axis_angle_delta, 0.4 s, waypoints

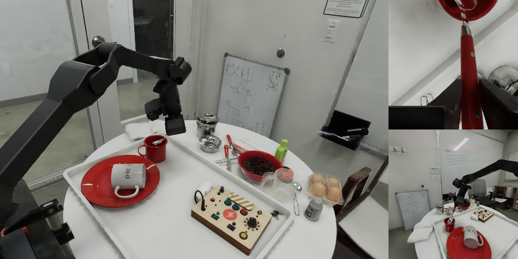R 566 184 186, 38 20 -91, 50 78 38, 12. Camera 73 -362 582, 64 59 -49, 70 -71 6

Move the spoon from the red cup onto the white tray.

position: -0.9 -2.8 3.6; rotation: 0.58 0.15 -0.80 9.1; gripper: 0.0
